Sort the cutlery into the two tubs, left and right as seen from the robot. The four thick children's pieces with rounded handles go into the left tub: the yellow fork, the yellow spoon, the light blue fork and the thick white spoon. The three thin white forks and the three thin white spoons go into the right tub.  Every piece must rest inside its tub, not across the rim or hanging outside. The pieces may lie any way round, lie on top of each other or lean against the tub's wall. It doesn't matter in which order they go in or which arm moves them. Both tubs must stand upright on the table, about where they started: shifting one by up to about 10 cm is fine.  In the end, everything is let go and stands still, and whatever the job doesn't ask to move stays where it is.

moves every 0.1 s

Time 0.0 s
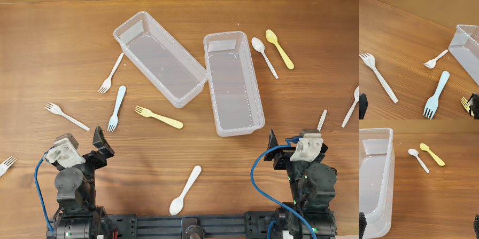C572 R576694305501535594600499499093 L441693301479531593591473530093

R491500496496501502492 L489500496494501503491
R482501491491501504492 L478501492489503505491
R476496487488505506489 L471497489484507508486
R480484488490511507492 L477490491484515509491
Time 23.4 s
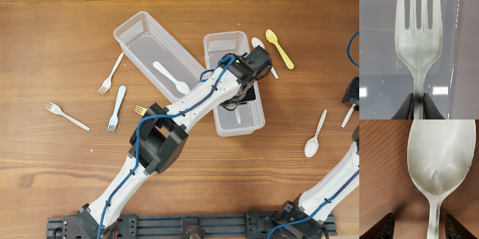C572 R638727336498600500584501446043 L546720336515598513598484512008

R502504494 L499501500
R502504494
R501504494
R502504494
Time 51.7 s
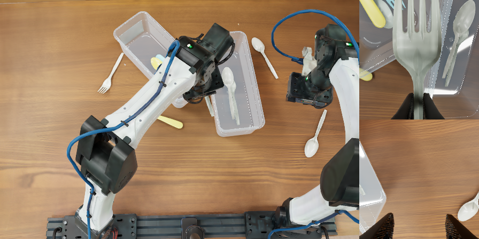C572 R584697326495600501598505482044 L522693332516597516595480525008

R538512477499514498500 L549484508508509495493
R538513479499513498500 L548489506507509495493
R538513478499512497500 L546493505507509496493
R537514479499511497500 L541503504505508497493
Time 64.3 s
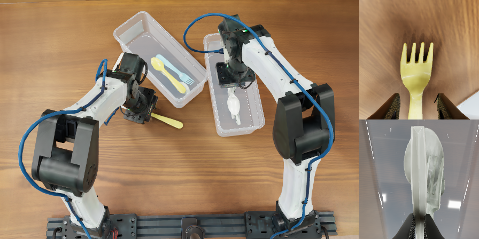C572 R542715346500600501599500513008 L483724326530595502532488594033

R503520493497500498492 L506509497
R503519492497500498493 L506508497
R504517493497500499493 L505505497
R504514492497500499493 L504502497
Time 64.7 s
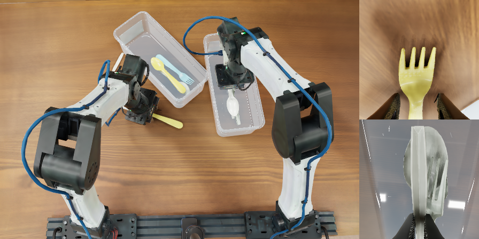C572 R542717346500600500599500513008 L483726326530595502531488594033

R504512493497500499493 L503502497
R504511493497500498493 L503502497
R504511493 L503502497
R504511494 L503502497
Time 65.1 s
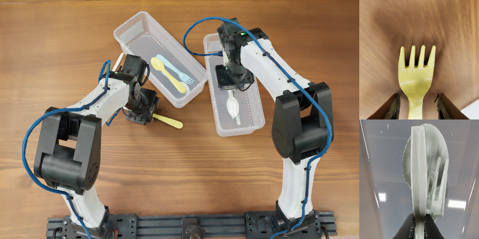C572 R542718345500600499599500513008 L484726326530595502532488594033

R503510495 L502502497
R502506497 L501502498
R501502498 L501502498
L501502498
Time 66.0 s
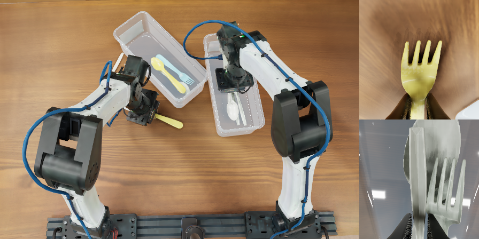C572 R543721344501600497599499513022 L484726326531595502532488594013

R501499500500500500516 L500500499500500500487
R501498500 L500501499500500501487
R501498501 L500501499500500501487
R501498501
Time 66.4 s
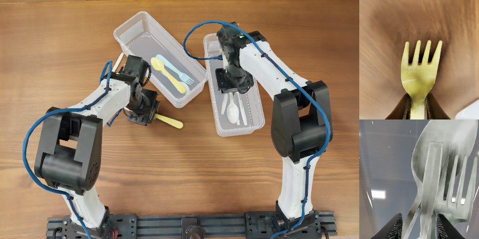C572 R543721344501600497599499513030 L485726326531595502532488594014

R502485501 L499488499
R502473502 L498476498
R505451508503499501500 L499454501503503500490
R506432517507498502500 L501431511509506499490
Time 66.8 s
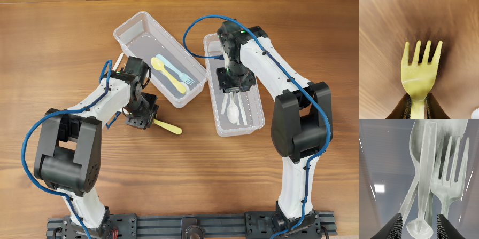C572 R543715342503600492599498513030 L484723321529596494533496594014

R515424526509496503500 L505413523516509497490
R514442525510496503500 L505431523517508497490
R521445527511495503500 L504435519515509498490
R523461521508493502507 L505445519512510499490
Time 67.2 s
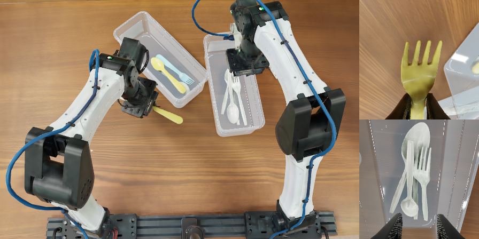C572 R548697348501600498599499515032 L485704325530595500539488591014

R525469527510492503507 L509443530514511499490
R526483524507492502500 L510448535514511499490
R529492524506491501505 L511465538513512500490
R530497528506489501500 L512479541512514500490
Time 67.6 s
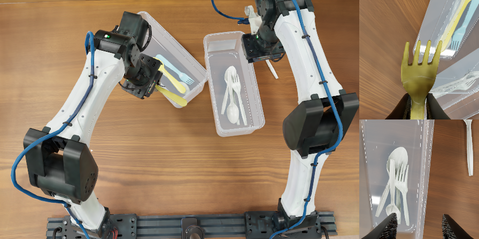C572 R557691356499600507598499520040 L489691335532594508547477585014

R522501520504491501500 L508488529509511501490
R522505522504491501500 L509489530509511501490
R525507526505490501500 L511488535511512501490
R518506522504491502500 L508488530510510501490
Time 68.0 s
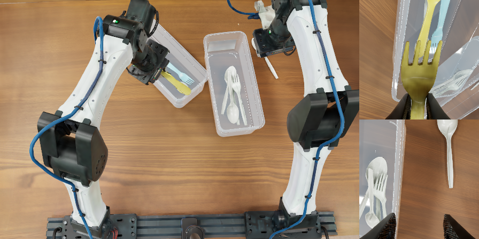C572 R566693362500600510596498527041 L493690345533594511555472578013

R521512521502491502505 L508492530509510501490
R520516524502491502505 L511492535510511501490
R514513519502492503500 L509491529509509501490
R515521517502492503500 L509501526508509502490
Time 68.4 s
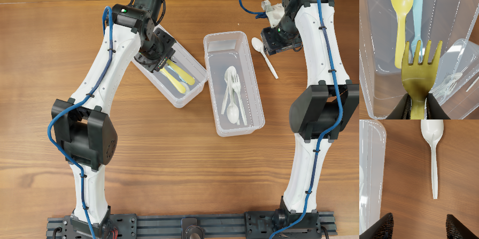C572 R572698367499600510595498532045 L496692353533593513562468572013

R515524519504491503500 L509506528508509502490
R510520513503493503500 L507503524507507501490
R509533507499493502500 L506513519503505502490
R508541507498494502500 L506518517500504503490
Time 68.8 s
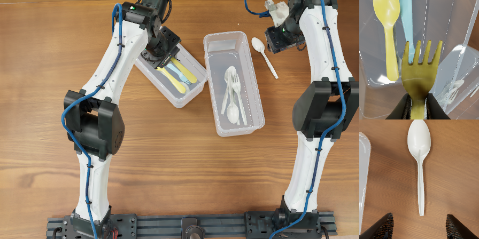C572 R576703373498599516593495537045 L499698359533594512566468568013

R505534505498495503500 L504511514501503502490
R504538501495496503500 L502518509499503503490
R501536502496497503500 L501517507498503502490
R499533503497498503500 L501514507499503502490
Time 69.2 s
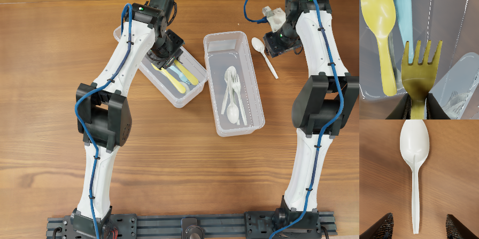C572 R577713375498599514592496539045 L501707361531595507568473569013

R498533500496498503500 L501515506499502502490
R498530500497498503500 L501510506
R498527500497498503500 L501507507502502501490
R498525499497499503500 L500505506502502501490
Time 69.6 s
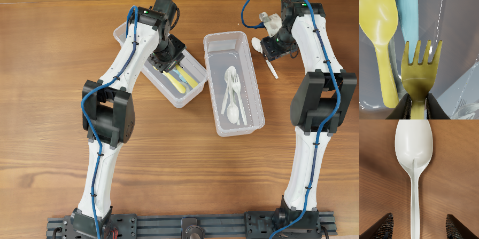C572 R577720375498599513592497540045 L501713361529596503568477569013

R498521499497499503500 L499506505
R496518499498499502500 L498504506503502501490
R495516500498499502500 L496504506
R494516500498499502500 L495506504
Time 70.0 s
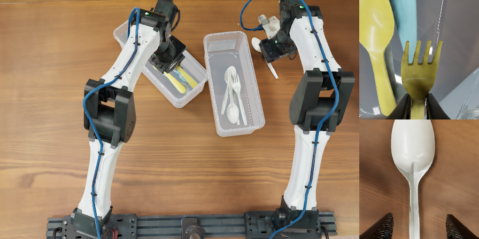C572 R577723375498599512592497540045 L502715361529596504569476569013

R494517500498499502500 L494506504
R493517500 L493506504
R493514499 L493504504
R493512498498499502500 L493502504
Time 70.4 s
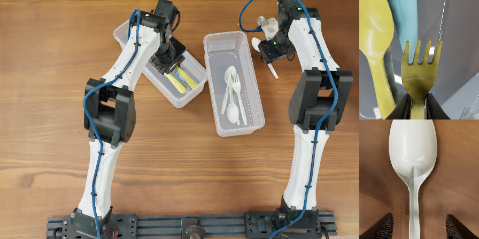C572 R577725376498599512592497540045 L502717362529596504569476568013

R494510498498499502500 L493501504
R495510498 L493501504
R495510498 L493501504
R495510498 L493500505
R495509498 L495500504
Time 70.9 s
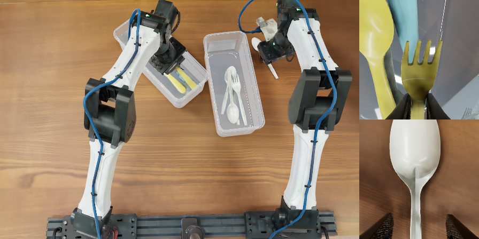C572 R576727376497599511592498540045 L501717361529596504570476567013

R495506499 L497500503
R497502500 L497498503
R497502500 L498497503
R497502500 L498497503
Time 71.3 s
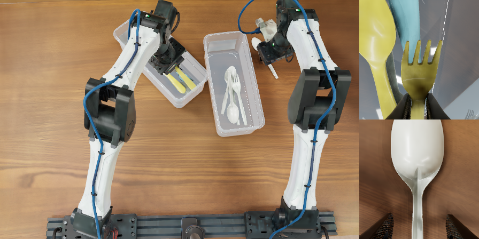C572 R576727375497599511592498540045 L501718362528596504571477567013

R497503500 L499497503
R497502500 L500497502
R497503500 L501497502
R497502500 L501497501
R497503500 L501497501
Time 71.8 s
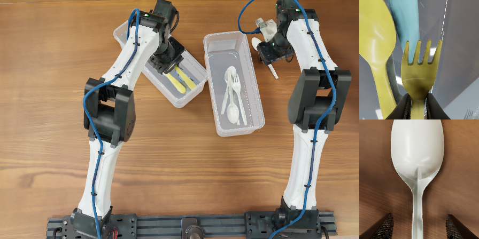C572 R576727375497599511592498540045 L501717362528596504570476567013

R497503500
R497502500
R497503500
R497502500
R497502500500500502460 L500499500500499499517
R497503500500500502460 L500499500500499499517
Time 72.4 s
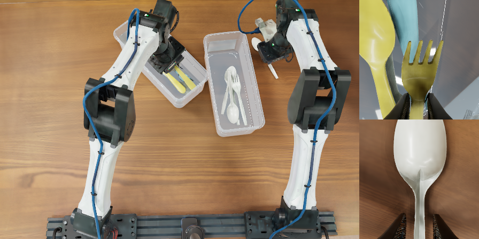C572 R576727376496599511591499540016 L501717362528596505570476567022

R499502499500500501477 L500499500499500499514
R500502499499500500492
R500502499499500500493
R500502499500500500493 L500503498
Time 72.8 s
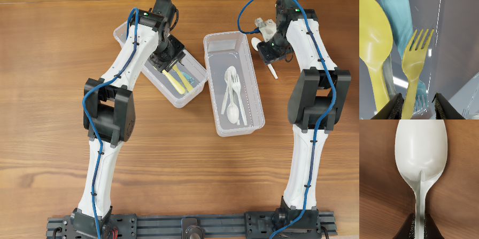C572 R575727376496599511591500540008 L500716363529596506570475567029

R500493498 L498491497
R500483497 L496479497
R498466496500501500493 L494457500506504500500
R496449496501502500493 L493443503512509499500
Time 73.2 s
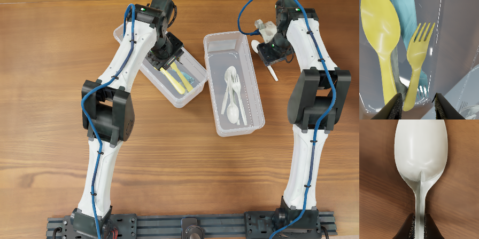C572 R575726372495600506592502540008 L499711362528596503571477566029

R494431503507504500493 L481435498514514500500
R492418509513506499493 L471422499519517500500
R495428510513505499493 L477435502517514500506
R493423509515505499493 L476454499515514501506
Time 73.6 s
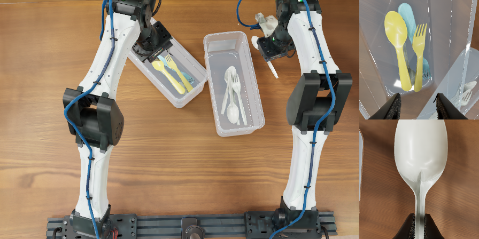C572 R572716371495600506593503537008 L491695361529595511578470555033

R491423504515506499493 L476475495512516503500
R490425500513506499493 L476485490510516504500
R482428495512507499493 L468485491513518505500
R477433491510508499493 L463484490516520505500
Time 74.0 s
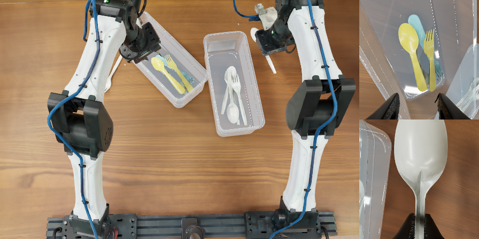C572 R567704369495599509594502533008 L483694359529595515586468540034

R483444492509507499493 L471484490514517504500
R482452490507507498493 L470485489515518505506
R482458487505509498493 L468488489516520506506
R477462483504510497493 L462492486517523508505
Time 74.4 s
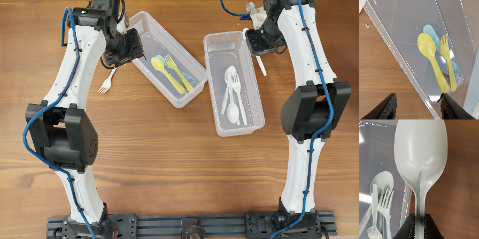C572 R559699365495600507596503528008 L471693357528593524592467522040

R474463482505510498493 L459494487518524509500
R474467479505510498493 L461499486518525509500
R476471479506511498493 L463504486517526510500
R479479481507510498493 L467511485516525510500
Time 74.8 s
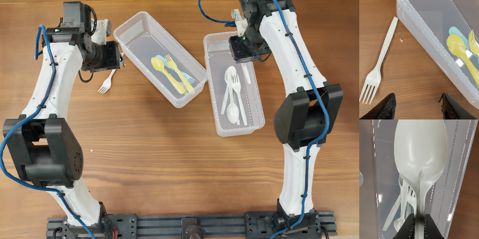C572 R548699357497600505597502522008 L456696355524591534597475499041

R480485484508510498493 L471515486517525509500
R486493488507509498493 L475519487516524509500
R491500492507508499493 L478521488514524509500
R498505497507506499493 L485525493512521508500
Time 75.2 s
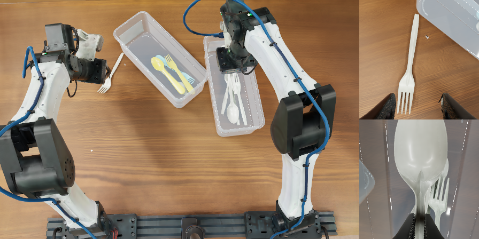C572 R541707353498600505599501517008 L445706352523588542596486477041

R502506499507505499493 L490528497511519506500
R504505502507503499493 L500530503508514504500
R504501504507502499493 L507533504503509501500
R504495505507501498493 L511532502499506499500
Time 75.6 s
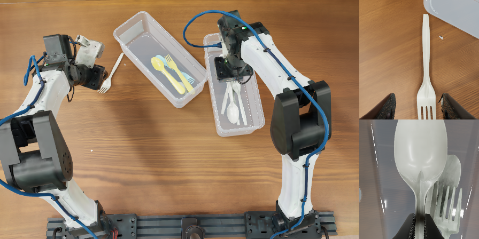C572 R541716352498600506599502514008 L442715355522585548594494466041

R503493505506501498493 L512528501498504498500
R503492505506501498493 L513522502499504498500
R503493505506501499493 L514519502499504498500
R504493505505501498493 L516517501498503498500
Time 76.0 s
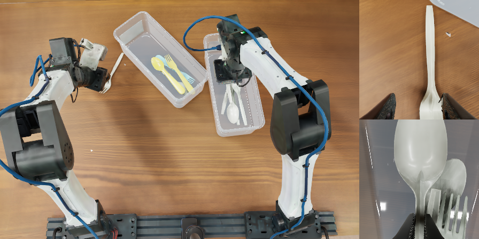C572 R541720352498600507599501514008 L442721357523585547594494465041

R504492505505501498493 L515514502499503498500
R503489506505501498493 L513508501
R504491504504501498493 L511506502
R504492504504501498493 L511506503
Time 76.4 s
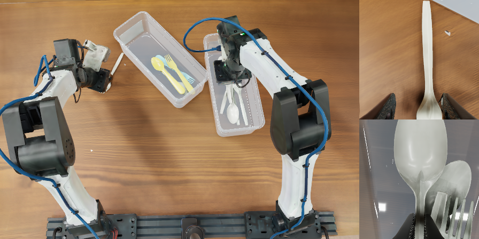C572 R541721353497600508599501514008 L443724358524586546593494464041

R504494504504501498493 L512509503
R504496504503501498493 L512509504
R505496503503502498493 L511506503
R505496503503502498493 L510503502
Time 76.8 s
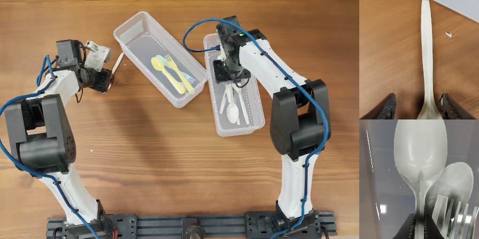C572 R540721353497599510599502515008 L444726358524585546593494464041

R506495501502502498493 L509503501
R506493502502501498493 L509503501
R505491504503501498493 L509503501
R505491504503501498493 L509504501
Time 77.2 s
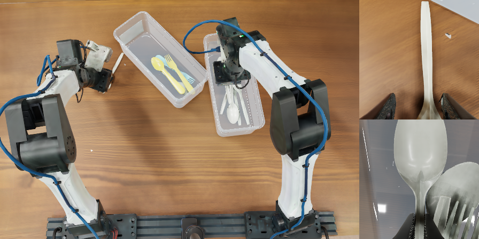C572 R540722353497600509599501514008 L444726359524585547593494464041

R505491504503501498493 L508503500
R504492504502501498493 L506503499
R502492503 L505503498
R501492503 L504503498
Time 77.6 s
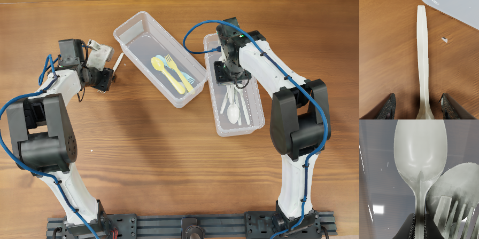C572 R541722353500600510599499514008 L446726359524585547593494463041

R500492504 L503503498
R499492504 L502503498
R499492504 L502503498
R498492504 L501503497
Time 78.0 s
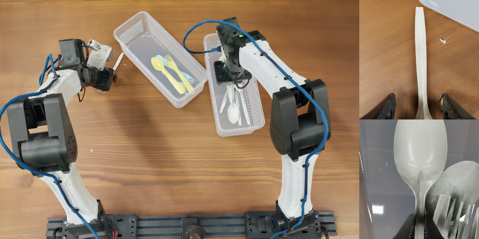C572 R541722353500599510599499514008 L446726359525585547593493463041

R498493503 L501503497
R499494503 L501503497
R500495502 L501503497
R499496501 L501503497
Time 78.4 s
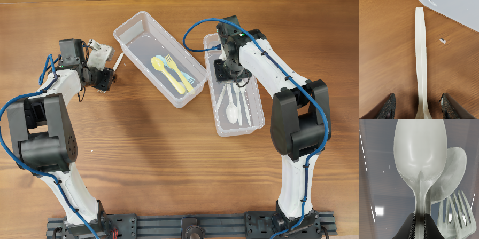C572 R541720354500599511599499514008 L446726360525585547593493463041

R499498500 L501503497
L501503498
L501503498
L501503498
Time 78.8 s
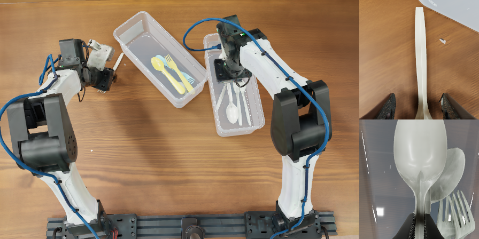C572 R541720354499599512599499514008 L446726360525585547593493463041

R500501500500500501523 L501503498499500500460
R500501500500500501523 L501503498499500500460
R500501499500500500516 L500503497499500500482
R499501498 L500502497499500500491
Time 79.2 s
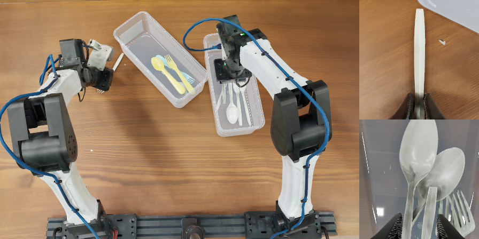C572 R541720354499599512599499514030 L446726360525584547593493463010

R500501498 L500503497499500500491
R501501498 L500503497499500500491
R501494498 L497491493
R500486497 L493479489
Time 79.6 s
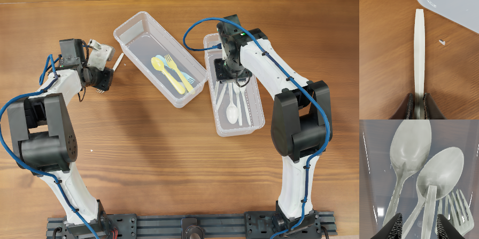C572 R541719353500599511599499514030 L447726359526585546592492463010

R500472497 L488458483
R499460502 L482437483
R503450501504500502500 L481416488508500503491
R503464503504500502500 L482424503513500504491
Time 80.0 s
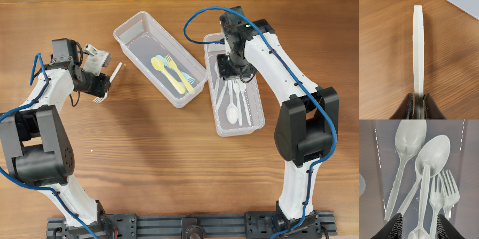C572 R542707351500599510599499513030 L447717348529589535592484464010

R505465499503500501500 L486418507515500505491
R515468492502501500500 L503427502512498504491
R524465487503501500500 L517428498511496505491
R529467486506502500500 L527436504512494505491
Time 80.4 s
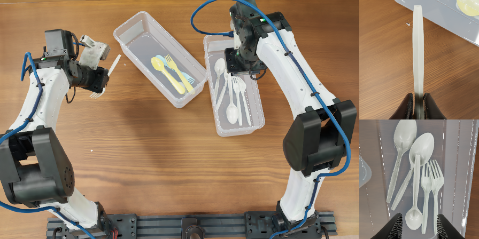C572 R545697349499599513599499511030 L449704346529588537592486463010

R531478481505503498500 L532447505510492505491
R521497484 L515461506509491504491
R521505485500501496500 L513467506508489504491
R523506485501502496500 L517467506509488505491
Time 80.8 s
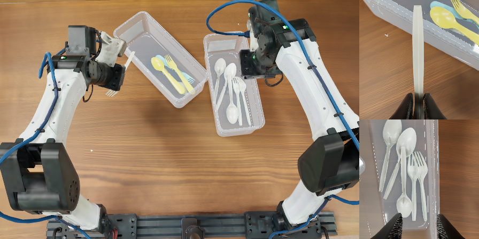C572 R554689343500598519600499507030 L463698345526589539593488466010

R520505488501501497500 L513467506509490504491
R522500489503502497500 L516468506509489504491
R524503488503503496500 L519470506509488504491
R520506489501502496500 L512470507510489504491
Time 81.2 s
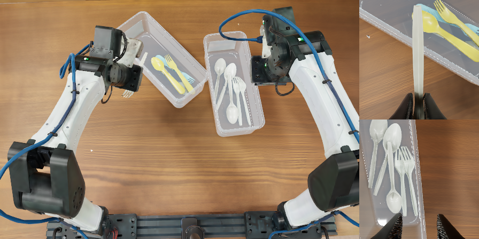C572 R560686339502597524600498502030 L474698344522590538595490470010

R522506488502502496500 L516469509511489503491
R525507487504503496500 L518469510511487503491
R522508488502502496500 L513469510511489502491
R523507488502503496500 L517469511511488502491
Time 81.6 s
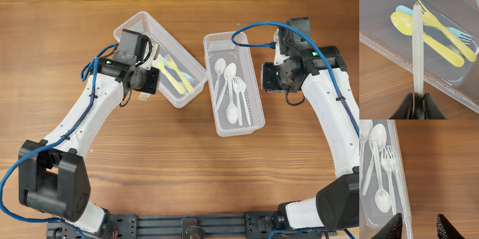C572 R566685335504595530600497497030 L483698342518590540596492475010

R524509487503503496500 L520469513511486502491
R520511488501502497500 L515470514510489502491
R522509487502502496500 L517475513509488502491
R524510486503503497500 L519478512508486502491
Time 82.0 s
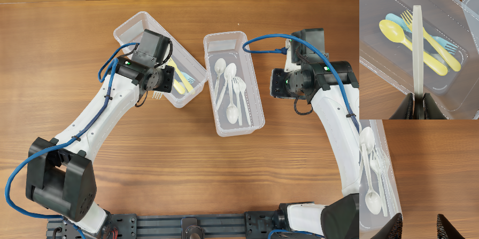C572 R572685332506593536600496492030 L492696343514589543598494481010

R521511487501502497500 L514478511508488502491
R521509487501502497500 L518477511509488501491
R523510487502502497500 L520476512509487502491
R519512488501502497500 L515476512509489501491
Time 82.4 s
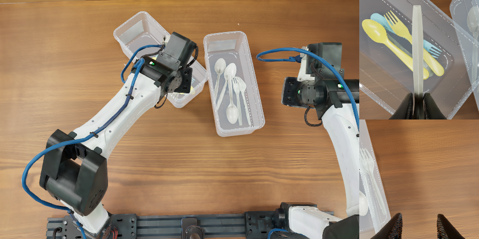C572 R580685328510591541599496486030 L503696342510589544599495487010

R520511487501501497500 L519476512509488501491
R522511486502502498500 L521475512509487501491
R518512488 L517475514510489500491
R517511488501500499500 L519476512510488500491
